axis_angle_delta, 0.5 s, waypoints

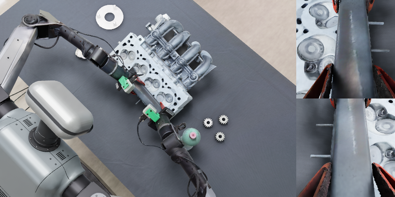R 408 -133 125, 39 66 -64, 90 -11 43, 50. L 424 -8 125, 21 -75 -62, -90 10 -43, 50. Camera 153 -307 1424, 20 18 -96, 69 -73 1

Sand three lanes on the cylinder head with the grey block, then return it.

right position: -0.1 -0.3 -0.3; rotation: -0.75 0.34 -0.57 1.4; gripper: 0.8
left position: -0.1 0.1 -0.6; rotation: 0.93 0.18 -0.33 1.0; gripper: 0.7
